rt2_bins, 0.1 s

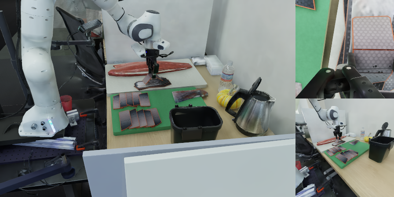R 520 200 87, -1 0 -100, -16 99 0, 52. Camera 285 -944 741, 15 81 -57, 98 -18 0

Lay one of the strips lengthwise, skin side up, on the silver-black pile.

0 128 128 125 127 127 126 222
